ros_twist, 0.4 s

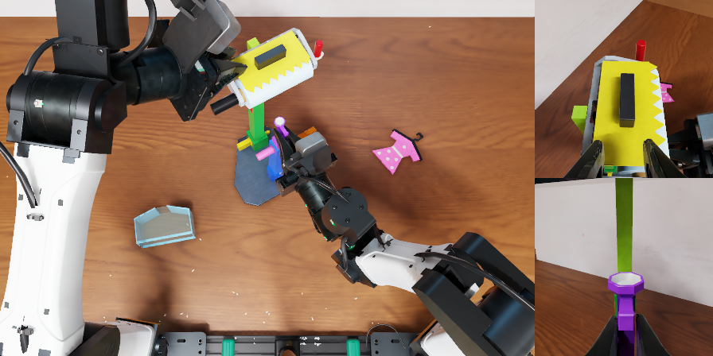R 352 15 220, 86 50 7, 50 -86 0, 9. L 354 82 424, 48 -72 -50, -85 -53 -4, 23. Camera 29 36 909, 33 0 -94, 0 -100 0

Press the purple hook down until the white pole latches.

right_twist: {linear: {x: 0.001, y: 0.000, z: 0.014}, angular: {x: 0.02, y: -0.03, z: 0.01}}
right_gripper: {position: 0.007}
left_twist: {linear: {x: 0.000, y: 0.000, z: 0.000}, angular: {x: 0.00, y: 0.00, z: 0.00}}
left_gripper: {position: 0.023}
